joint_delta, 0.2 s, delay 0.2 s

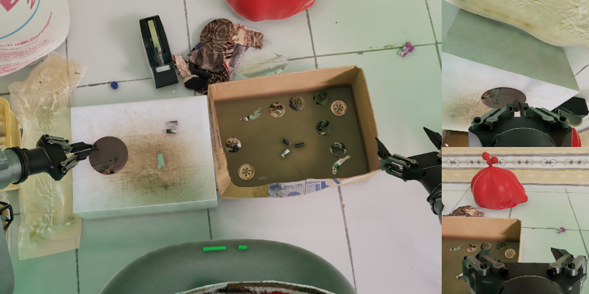R joints -84 80 54 106 -2 -28 -39, 419 -329 225, 78 22 -59, 24 -97 -4, 97. L joints 65 -71 -52 -77 -156 3 -76, 401 288 136, 37 -61 -70, 85 52 0, 8. Camera 114 15 1253, 26 1 -97, 2 -100 0

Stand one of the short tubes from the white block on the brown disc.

L499499503506506504507513
